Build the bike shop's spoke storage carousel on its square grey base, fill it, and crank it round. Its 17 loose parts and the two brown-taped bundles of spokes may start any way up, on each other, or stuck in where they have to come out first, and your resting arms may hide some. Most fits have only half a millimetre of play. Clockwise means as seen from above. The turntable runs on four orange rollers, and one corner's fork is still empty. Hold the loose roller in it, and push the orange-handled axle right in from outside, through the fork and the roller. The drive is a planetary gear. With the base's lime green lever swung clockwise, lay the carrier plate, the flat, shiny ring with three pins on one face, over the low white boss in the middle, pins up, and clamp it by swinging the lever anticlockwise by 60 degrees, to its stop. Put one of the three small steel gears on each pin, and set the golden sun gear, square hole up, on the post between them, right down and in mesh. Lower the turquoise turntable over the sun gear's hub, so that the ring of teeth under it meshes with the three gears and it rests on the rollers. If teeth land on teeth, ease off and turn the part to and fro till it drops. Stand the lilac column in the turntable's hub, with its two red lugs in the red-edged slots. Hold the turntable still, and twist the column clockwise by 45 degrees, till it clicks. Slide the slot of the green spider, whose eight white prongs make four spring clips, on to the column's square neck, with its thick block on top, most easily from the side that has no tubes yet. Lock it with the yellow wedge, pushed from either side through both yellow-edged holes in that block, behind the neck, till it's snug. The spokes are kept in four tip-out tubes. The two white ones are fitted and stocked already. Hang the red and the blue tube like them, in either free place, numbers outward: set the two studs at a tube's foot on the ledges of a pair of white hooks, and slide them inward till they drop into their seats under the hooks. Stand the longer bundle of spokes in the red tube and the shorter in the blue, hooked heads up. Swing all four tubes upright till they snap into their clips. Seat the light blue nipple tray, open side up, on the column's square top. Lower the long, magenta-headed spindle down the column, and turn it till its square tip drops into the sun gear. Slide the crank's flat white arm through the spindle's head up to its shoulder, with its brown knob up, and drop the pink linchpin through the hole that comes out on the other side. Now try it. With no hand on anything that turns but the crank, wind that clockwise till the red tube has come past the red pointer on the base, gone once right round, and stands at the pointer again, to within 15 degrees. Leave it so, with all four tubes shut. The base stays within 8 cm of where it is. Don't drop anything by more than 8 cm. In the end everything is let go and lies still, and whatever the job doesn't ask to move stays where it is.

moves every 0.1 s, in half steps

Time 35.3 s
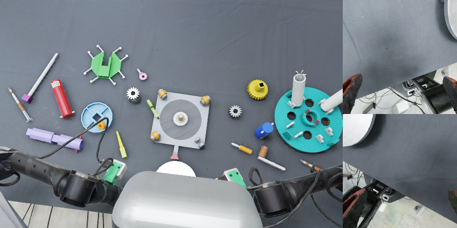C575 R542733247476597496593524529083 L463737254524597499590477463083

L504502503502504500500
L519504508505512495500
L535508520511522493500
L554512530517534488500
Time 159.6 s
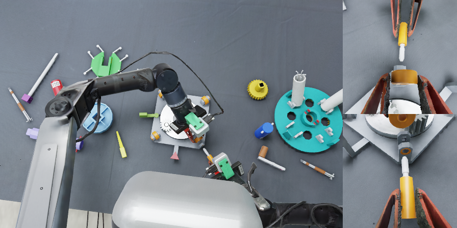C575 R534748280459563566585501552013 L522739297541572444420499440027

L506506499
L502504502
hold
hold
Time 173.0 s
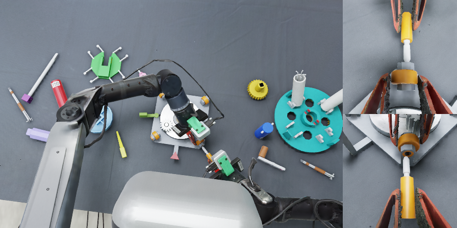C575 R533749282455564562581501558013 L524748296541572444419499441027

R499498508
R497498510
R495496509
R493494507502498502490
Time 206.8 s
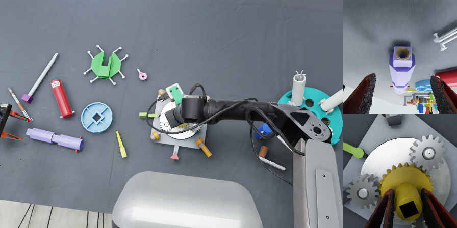C575 R508741316489597524590499544026 L384744304556582486524500597056

hold
hold
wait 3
R502502500500500500520
R500502500500500500520
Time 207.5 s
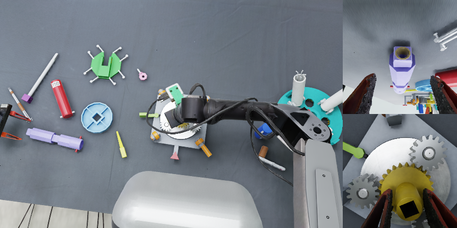C575 R508741316489597524590499544030 L384744304556582486524500597056

R500502500500500500515
hold
hold
hold
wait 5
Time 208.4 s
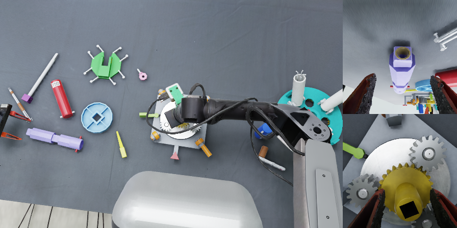C575 R508741316489596524590499545045 L384744304556582486524500597056

R505470493500500500531
R511442489500500500531
R539414493500500500518
R567402504
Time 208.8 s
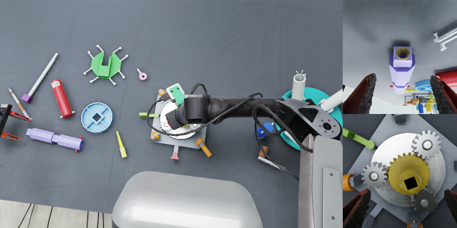C575 R511731313487597522589501547075 L384744304556582486524500597056

R586396512
R590396513504504498500
R588396513
R586396512
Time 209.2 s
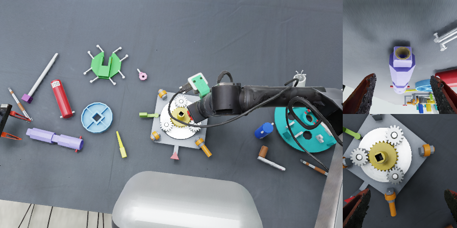C575 R525712313488597522589500546075 L384744304556582486524500597056

R586394512
R586394510
R586394508504506500500
R586394508504506502500
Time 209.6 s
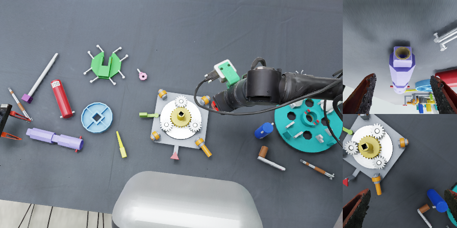C575 R538696314489597522589500546075 L384744304556582486524500597056

R585394506
R585394506
R583396506
R585394506
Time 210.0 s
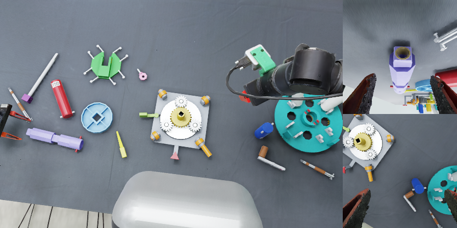C575 R554675314488597523588500547075 L384744304556582486524500597056

R571414503
R555432503
R528464501
R514486500
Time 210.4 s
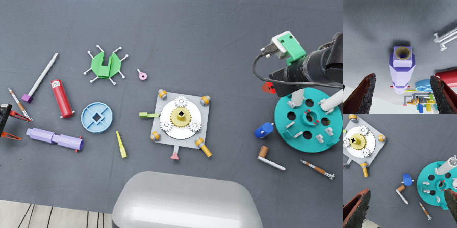C575 R562665315488596525589499545075 L384744304556582486524500597056

R506496497
R504498498
R504498498
R504498498
R504498498
hold
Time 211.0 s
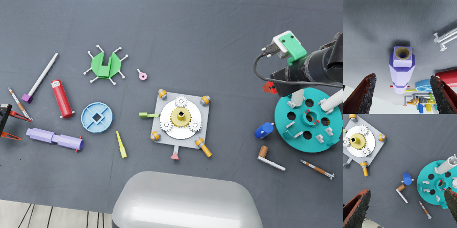C575 R563664315488596524589500545075 L384744304556582486524500597056

hold
R502502500498498500500
R504506503498496500500
R509514507498492500500
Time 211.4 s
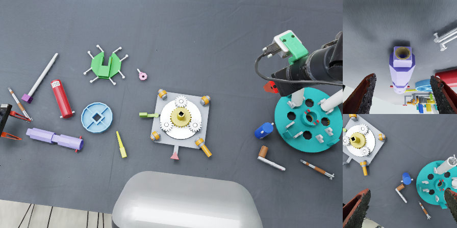C575 R563664315488596524589500546075 L384744304556582486524500597056

R515520508498488500500
R520530512496486502500
R526536515496484502500
R532544516496482502500
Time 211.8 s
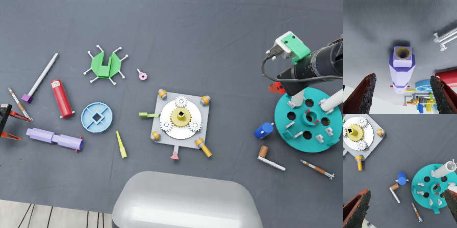C575 R567669317485597520582501557075 L384744304556582486524500597056

R536550516497480504500
R542556517497478504500
R548560516497478504500
R552566514498478502500
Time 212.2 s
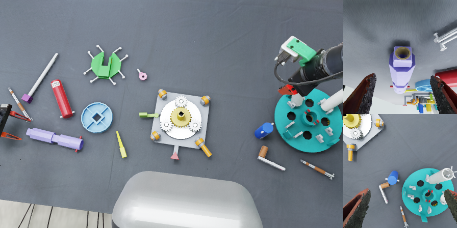C575 R575678320480597516570503571075 L384744304556582486524500597056

R556570511498476502500
R559574507498476504500
R563576504498476504500
R566578500498476502500
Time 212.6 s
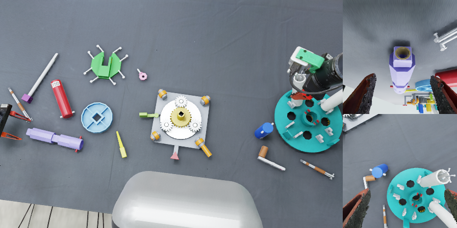C575 R586691322476596512554503584075 L384744304556582486524500597056

R568578496500478500500
R568578492500478500500
R569576488500478500500
R567574486500480500500
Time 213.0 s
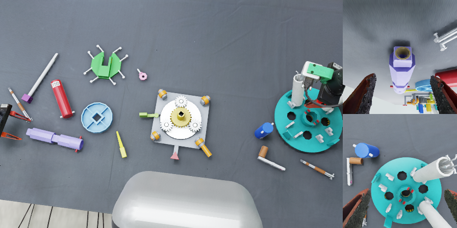C575 R597702321474596509540503592075 L384744304556582486524500597056

R564572482502480500500
R562566480502482500500
R558560477500484498500
R552554478500486498500
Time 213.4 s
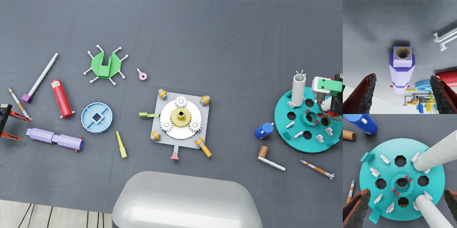C575 R609715318473596506524501597075 L384744304556582486524500597056

R542546481500488498500
R536538483500490498500
R527530489502494498500
R517520492
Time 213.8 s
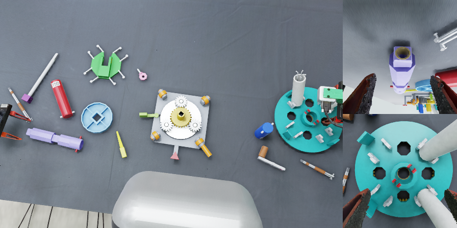C575 R615721315474596505518500598075 L384744304556582486524500597056

R507512495
R504506498
hold
hold
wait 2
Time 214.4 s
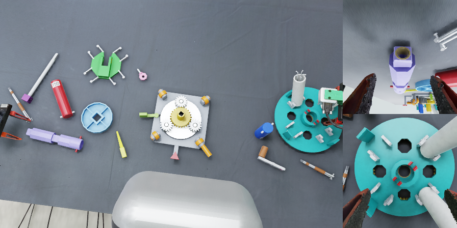C575 R616722315474596505518500598075 L384744304556582486524500597056

hold
hold
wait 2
R500512500
R500524500
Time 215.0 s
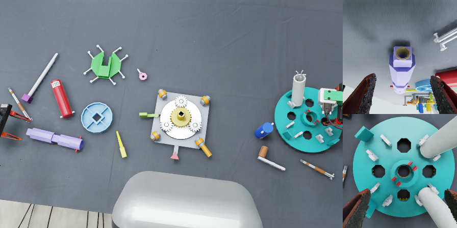C575 R616723315474596506518499598075 L384744304556582486524500597056

R500532500
R498532500
R498528500
R494526501
